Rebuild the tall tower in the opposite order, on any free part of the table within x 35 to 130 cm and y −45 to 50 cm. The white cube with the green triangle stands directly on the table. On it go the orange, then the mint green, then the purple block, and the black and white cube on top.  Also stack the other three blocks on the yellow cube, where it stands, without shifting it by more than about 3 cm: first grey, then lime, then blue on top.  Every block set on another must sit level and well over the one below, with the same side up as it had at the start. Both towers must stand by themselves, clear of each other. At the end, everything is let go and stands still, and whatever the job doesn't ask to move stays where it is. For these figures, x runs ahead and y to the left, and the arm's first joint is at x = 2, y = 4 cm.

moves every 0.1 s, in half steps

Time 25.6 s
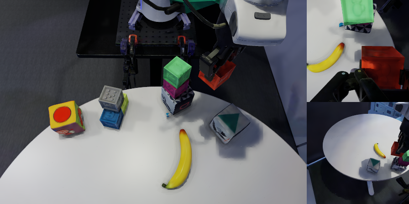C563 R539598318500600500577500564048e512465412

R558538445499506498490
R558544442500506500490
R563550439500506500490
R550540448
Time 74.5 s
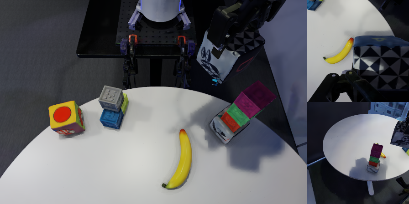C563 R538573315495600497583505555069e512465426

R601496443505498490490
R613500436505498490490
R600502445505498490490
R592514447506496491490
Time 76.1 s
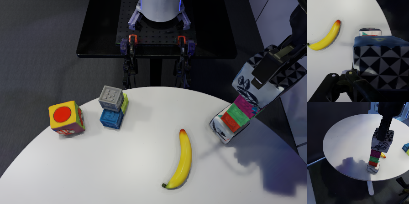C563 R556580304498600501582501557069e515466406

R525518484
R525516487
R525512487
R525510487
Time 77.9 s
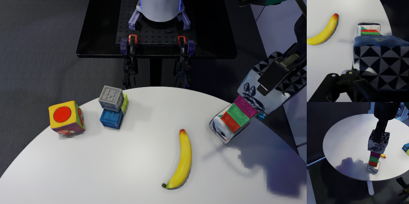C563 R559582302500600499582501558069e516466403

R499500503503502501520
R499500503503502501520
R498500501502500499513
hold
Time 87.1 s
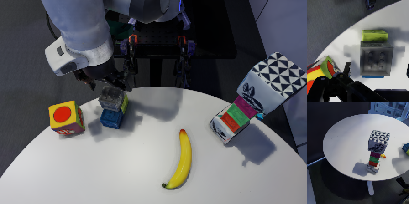C563 R469624320500600500597500476088e497471389

R499544498
R497552495
R496554490
R496554490
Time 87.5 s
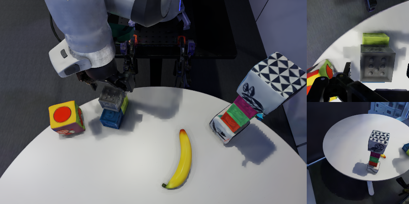C563 R469627321500600500597500476088e496472387

R497550488
R496546486
R497544483
R497542483
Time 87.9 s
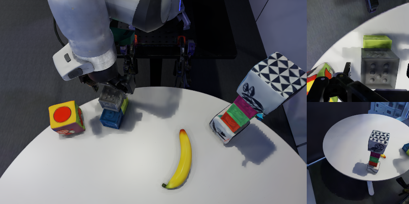C563 R469631322499600501597501476088e495473384

R497536480
R497532480
R496528479
R498524478
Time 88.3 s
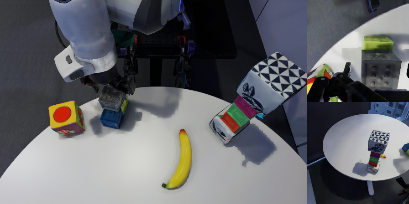C563 R469632322499600501597501476088e495474382

R498524478
R497524480
R499524484
R498520489
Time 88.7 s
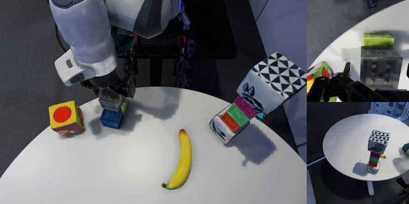C563 R469634320499600500597501477088e494475380

R499514494
R499504498
hold
R499492503
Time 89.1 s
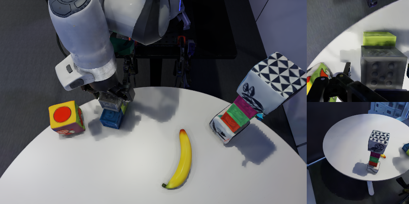C563 R468636319500600500597500476088e493477377

R500490504
R502492503
R502492503
R502492503
R502492503
R502492503
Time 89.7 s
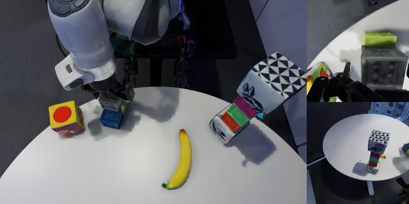C563 R468636319500600500597500476088e493477377

R502492503
R503494505
R504496507
R504498510
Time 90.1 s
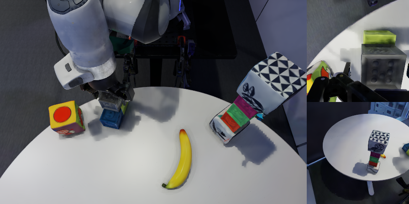C563 R468635319500600499597500476088e493476378

R504500507
R502500503
hold
hold
hold
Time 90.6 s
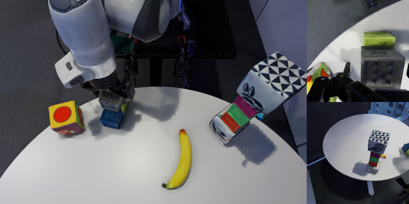C563 R468635320500600500597500476088e494476379

R499500498500500500460
R499500498500500500460
R499500498500500500460
R499500498500500500460
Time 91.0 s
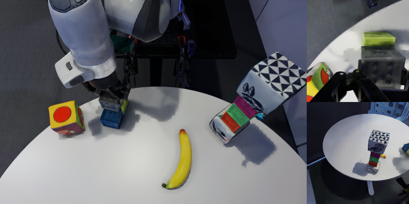C563 R468635320500600500597500476050e494476379

R499500498500500500460
R500502500502500499460
R500502500502500499460
R500502500502500499460
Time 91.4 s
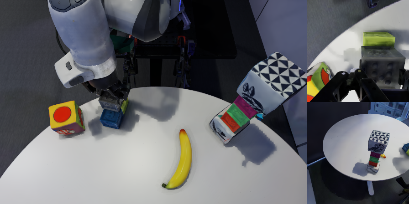C563 R468635320500600500597500476048e494476379

hold
hold
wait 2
R495468496
R490436495
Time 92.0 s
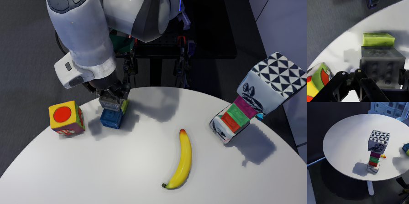C563 R469634320501600501597500476048e494475380

R463426486498488501490
R435426479497476502490
R423444480497470502490
R409462479499466503490
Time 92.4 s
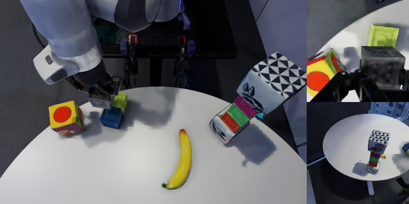C563 R462624317501600500599498487048e494472386

R404476475499464503490
R413484474500466504490
R408490470500464504490
R406498467502462503490
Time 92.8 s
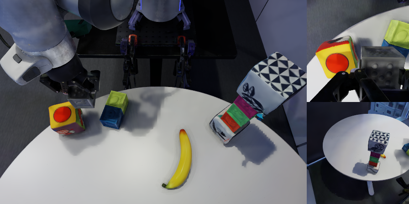C563 R451619314501600499600499505048e491472387

R412506468502464503490
R409516467502466503490
R416526468502470503490
R424530470504472502490
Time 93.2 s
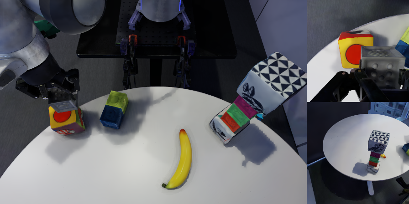C563 R440618311501600498597499522048e487474385

R441530473504480502490
R457538480504488502490
R470544486502494503490
R479546489502496503490
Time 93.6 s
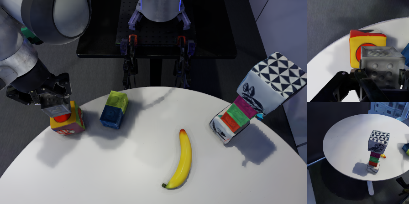C563 R435620309502600500596498528048e484477382

R480544491
R479542489
R479540489499498506490
R479538489499498506490
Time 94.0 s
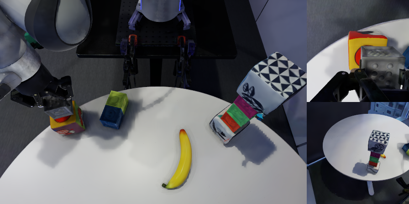C563 R435623309503600501596497529048e483478380

R479538489499498506490
R479536489499498506490
R479532489497498507490
R479528489497500507490
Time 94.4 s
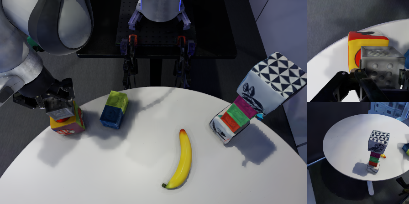C563 R435625309503600501596497529048e482479379

R479524489497500507490
R480522491499500506490
R482520490499500506490
R482520490499500506490
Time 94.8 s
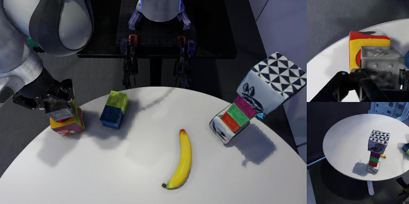C563 R435626309502600500596498529048e481480378

R483520492
R487516494
R490510499
R494502499
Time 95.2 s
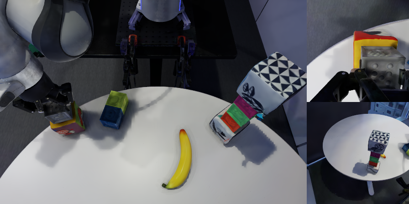C563 R433629308501600500595499530048e480482376

R498496501
R501494502
R504494502
R504494502
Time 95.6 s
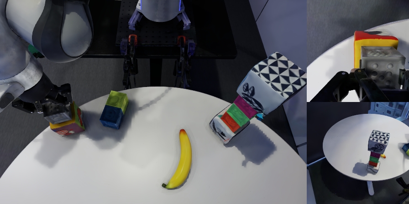C563 R432629307500600500596500529048e480482376

R504494502
R502494503
R502494503
R502494503
R502494503
R502494503
R502496503
R503496505
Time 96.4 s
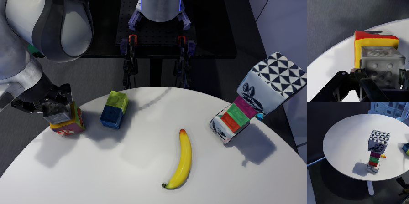C563 R432628307500600500596500529048e480482376

R503498505
R503498505
R504500507
R504500507
R503500505
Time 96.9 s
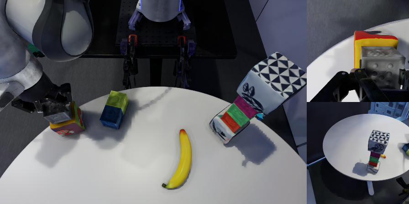C563 R433628308500600500596500529048e480481376

hold
hold
hold
hold
R500500500500500500540
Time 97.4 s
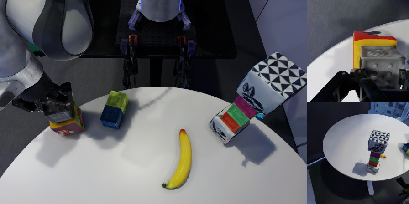C563 R433628308500600500596500529048e480481377

R500500500500500500540
R500500500500500500540
R500500500500500500531
R500500500500500500518
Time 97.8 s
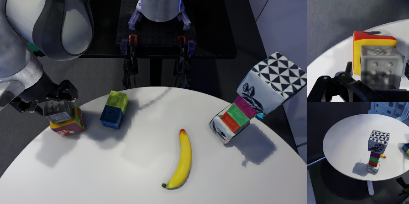C563 R433628308500600500596500529086e480481377

hold
hold
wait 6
R500468500
R500436500
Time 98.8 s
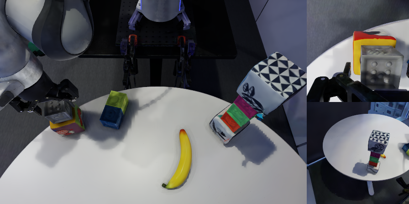C563 R433627308501600500596499529088e481480378

R519400507500508500500
R536376515498518501500
R564404526499524503500
R588440535499526503500
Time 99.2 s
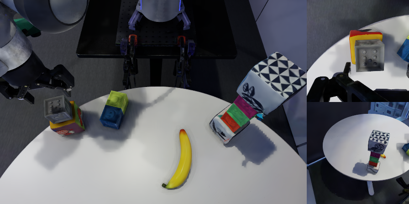C563 R437612309501600500598499520088e487474386

R601478541501526502500
R603512540500526500500
R594530533498526501500
R585538527497526502500
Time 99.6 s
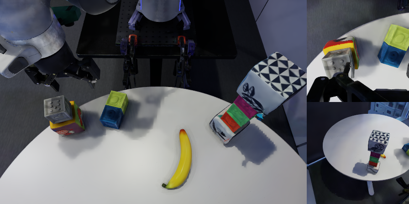C563 R452613317502600502600498507088e493470392

R579548524495526503500
R574552520495528503500
R572556516495528503500
R561562511495526503500
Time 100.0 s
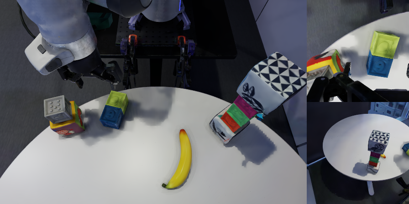C563 R463620322502600502600499492088e495470392

R548564505495522503500
R534566498495520503500
R524562492497516502500
R516554488497512502500
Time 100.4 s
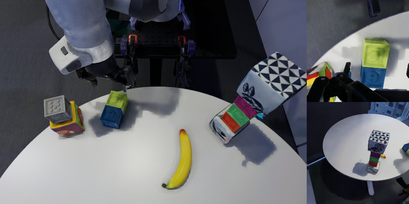C563 R469627325501600502598499483088e495471389

R511548484497510502500
R505542482497508502500
R503538482497506502500
R500536481497504502500
